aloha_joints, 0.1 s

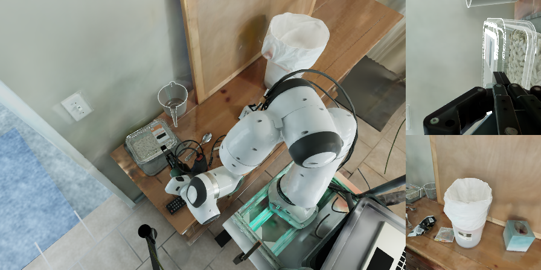R joints 18 11 40 -149 -112 103 65, 444 304 115, 98 -13 -15, -16 0 -99, 2. Camera 9 447 1073, 36 -28 -89, -64 -76 -2
[0.321, 0.192, 0.691, -2.598, -1.959, 1.797, 1.137, 0.02]

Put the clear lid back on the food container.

[0.333, 0.237, 0.687, -2.587, -1.963, 1.759, 1.145, 0.00]
